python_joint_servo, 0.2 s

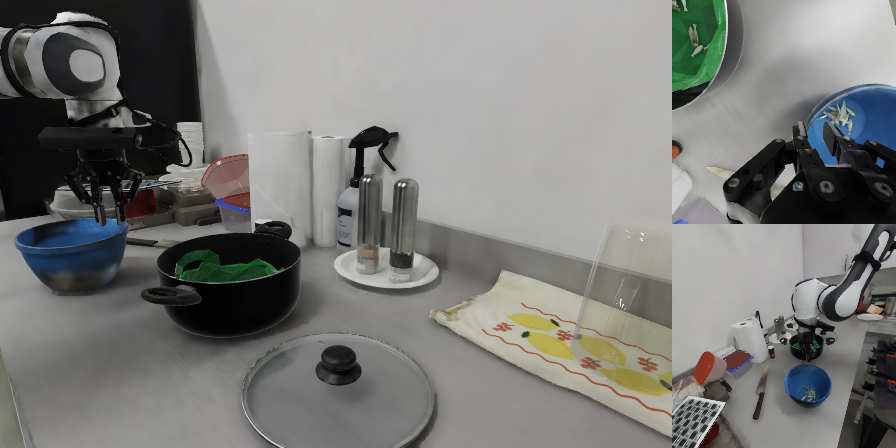R joints -1 20 26 -133 -18 150 -20, 469 232 145, 0 1 -100, -86 51 0, 26. Camera 239 -596 368, 68 68 -29, 71 -70 2
arm.servo_j([-0.021, 0.345, 0.446, -2.319, -0.313, 2.621, -0.352])
arm.gripper.move(0.026)

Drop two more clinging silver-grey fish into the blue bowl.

arm.servo_j([-0.103, 0.327, 0.441, -2.331, -0.291, 2.620, -0.439])
